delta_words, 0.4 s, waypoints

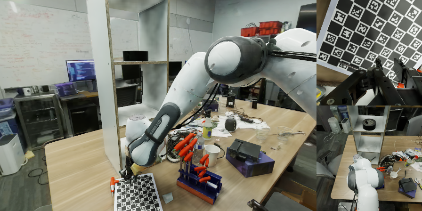R -128 563 610, -11 99 10, -75 -2 -66, 21. Camera 628, 0 29 96, 100 0 0

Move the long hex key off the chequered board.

R left 14 up 1 away 9 ccw 30 tipleft 8 open 1
